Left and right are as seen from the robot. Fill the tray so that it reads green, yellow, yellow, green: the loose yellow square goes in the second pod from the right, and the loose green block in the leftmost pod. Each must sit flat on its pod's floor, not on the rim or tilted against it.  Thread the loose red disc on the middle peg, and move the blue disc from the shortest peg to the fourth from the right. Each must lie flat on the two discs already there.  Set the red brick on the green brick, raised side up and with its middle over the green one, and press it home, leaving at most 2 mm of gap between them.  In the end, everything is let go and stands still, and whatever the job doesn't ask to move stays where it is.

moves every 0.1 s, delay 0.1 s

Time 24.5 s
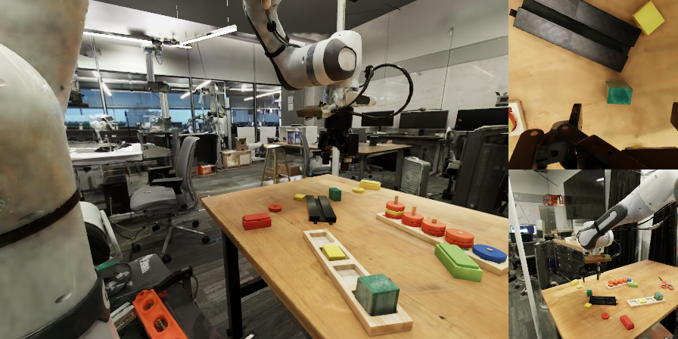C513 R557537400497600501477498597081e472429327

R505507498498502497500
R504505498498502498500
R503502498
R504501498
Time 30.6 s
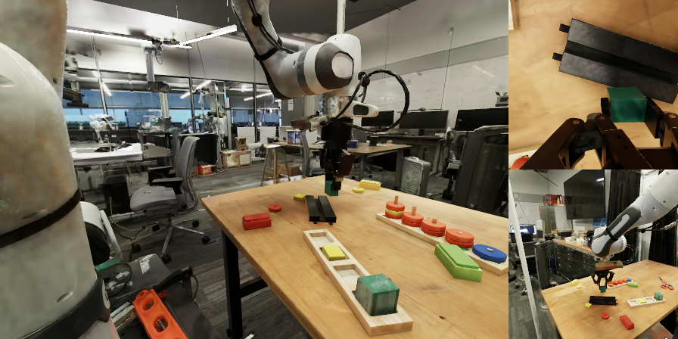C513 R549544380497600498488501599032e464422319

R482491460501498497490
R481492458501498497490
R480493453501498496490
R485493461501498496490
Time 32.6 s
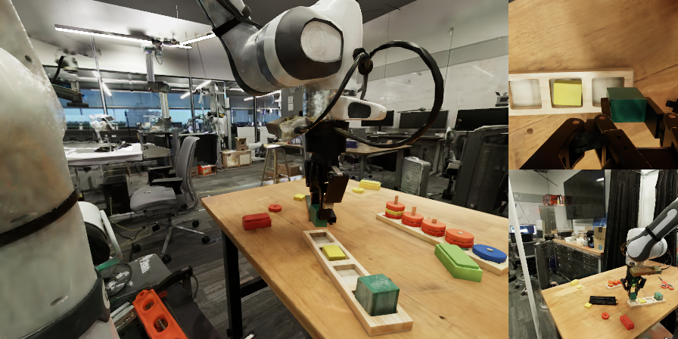C513 R530545345496600500491499600032e444415298

R504495491499497495490
R504495492499497495490
R504495492499497496490
R503495494500498497490
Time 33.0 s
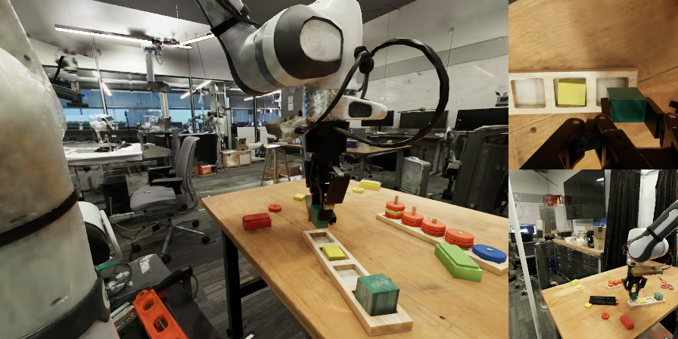C513 R530545344498600500489500599032e443415297

R502496496
R501498498
hold
hold
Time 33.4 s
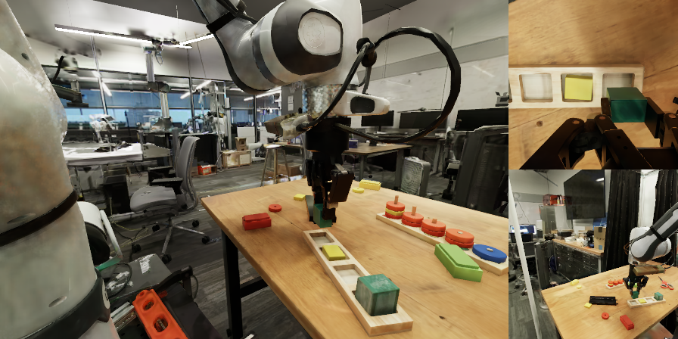C513 R531544343500600500488500599032e442415296

R500501501
R501501501
hold
hold
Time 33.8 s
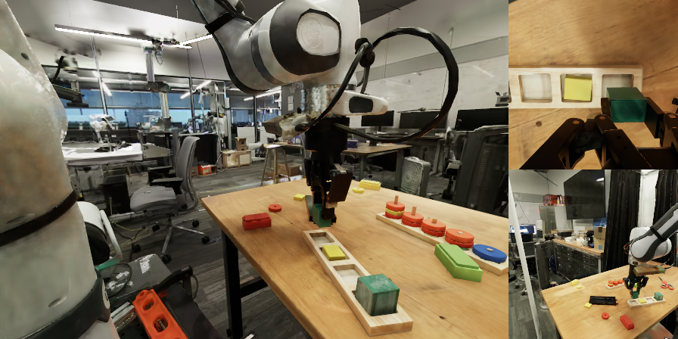C513 R531544343500600500488500599032e442415296

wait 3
R502507501
R503513501
R503518501
R502519501
R501518501
R500512501
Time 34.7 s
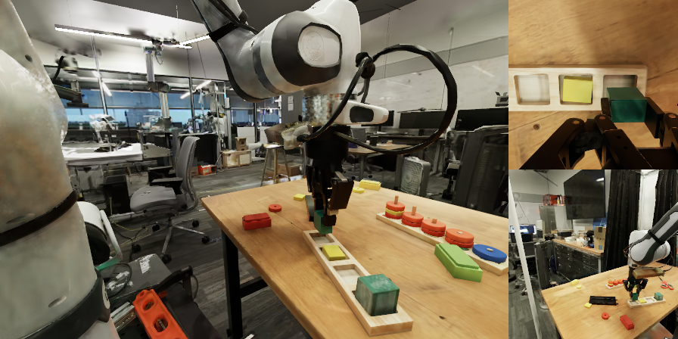C513 R531549343500600499488501599032e445415298

R499510501
R499509501
R499508501
R499508501
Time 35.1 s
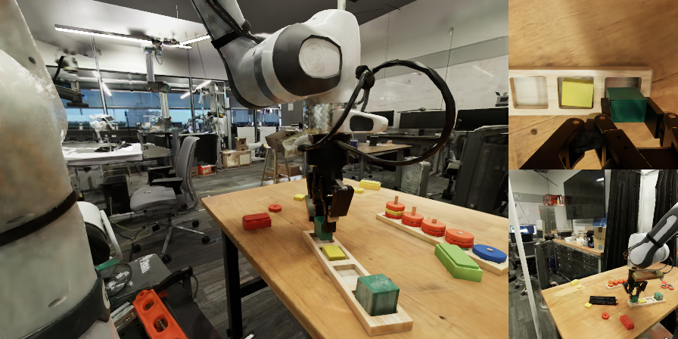C513 R531551343500600499488501599032e447416300

R499508501
R499507501
R499506501
R499504502
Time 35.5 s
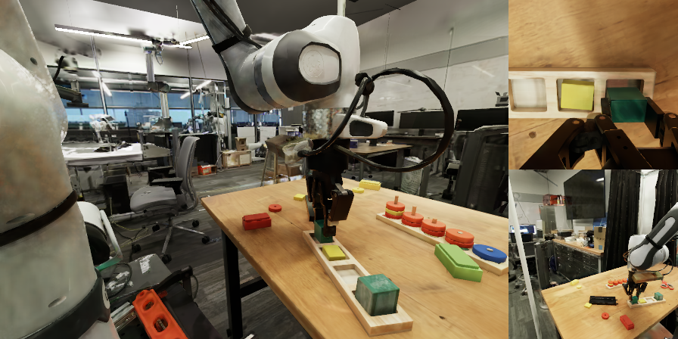C513 R532553343500600499488501599032e448416300

R499503502
R498502502
R498501502
R498501502
R499501502
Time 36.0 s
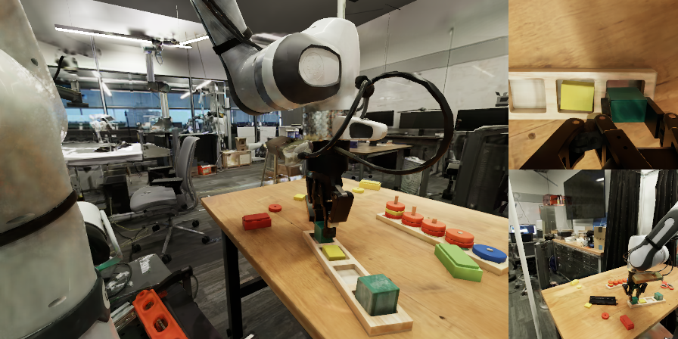C513 R531553343500600499488501599032e448416301

R499501501
hold
hold
hold
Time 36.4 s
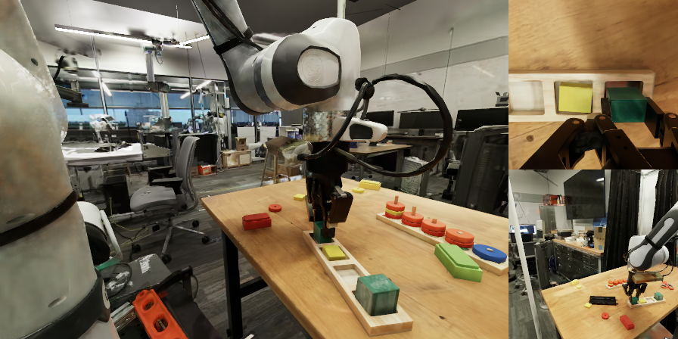C513 R531553343500600500488500599032e448416301

hold
R500500500500500500517
R500500500500500500517
R500500501500500500517
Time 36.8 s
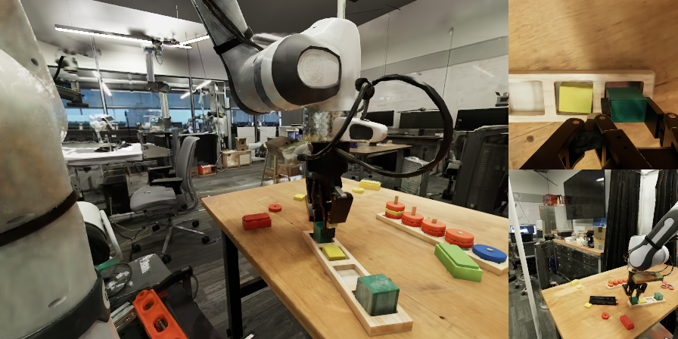C513 R531553343500600500488500599038e448416301

R500500501500500500510
hold
hold
hold
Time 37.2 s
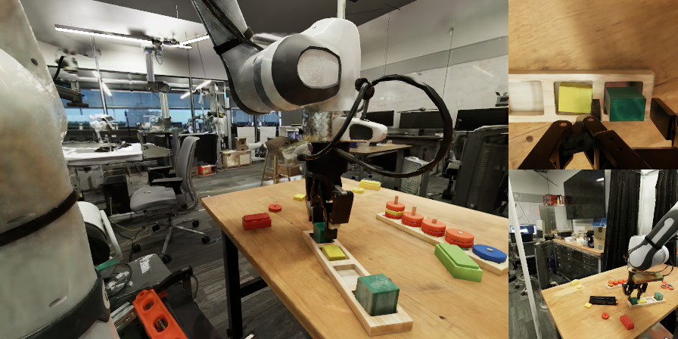C513 R531553343500600500488500599048e448416301

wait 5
R500493500
R500485500
R500478511500506500509
R500471521500512500509
R499473534499515501506
R498478543499515501500
R497483548499515501500
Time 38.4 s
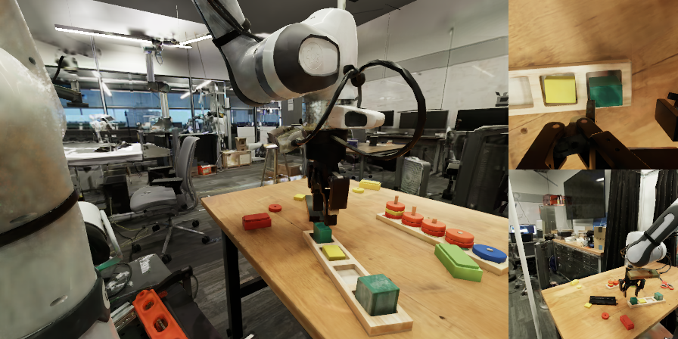C513 R532547351501600501499499600056e447416301

R498490537498511502500
R500495537498511502500
R501498539498512503500
R502499545498514503500
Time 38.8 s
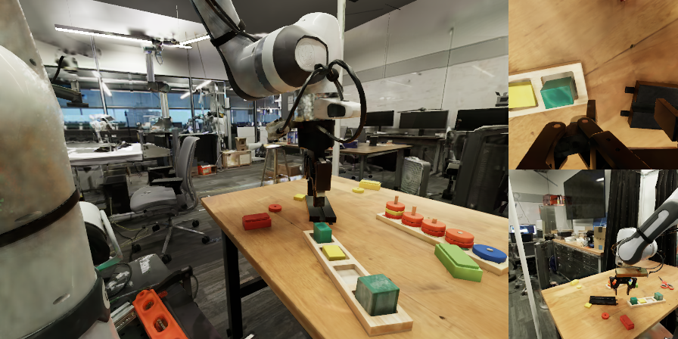C513 R532544363502600502509498600056e448416304

R501499536498511503500
R501500538498511503500
R502501540498512503500
R502501546498514503500
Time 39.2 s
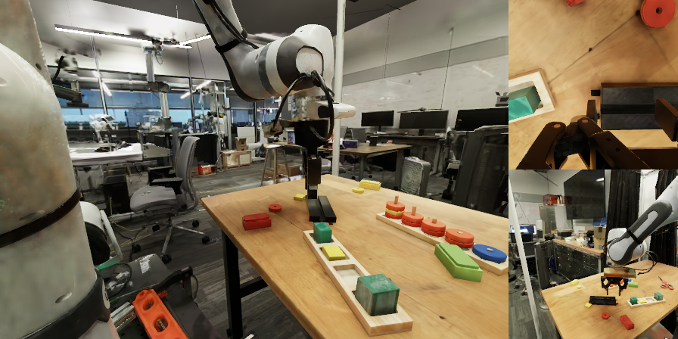C513 R533545374502600502519497598056e452417309

R501501538497511502500
R500503539497511503500
R501504541497512502500
R502505545497514502500
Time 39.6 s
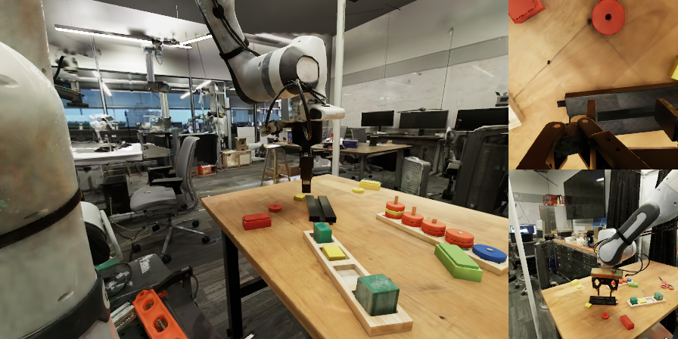C513 R533545386502600502529497596056e457419315

R501504536497511502500
R502508537497512502500
R503511536497512502500
R503512535497513502500
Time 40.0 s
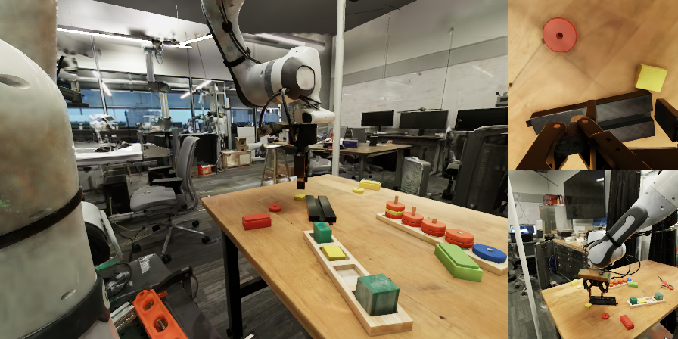C513 R533547398501600503539497592056e461422322

R502510528497510502500
R501513519497511502500
R501515512497512502500
R500515508497513501500
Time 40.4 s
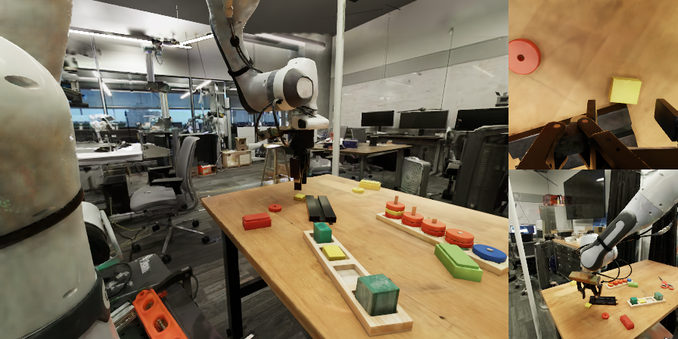C513 R534552405500600502550498587056e464425327

R500512506498511501500
R501511505498507500500
R502509504498504500500
R502509503499503500500
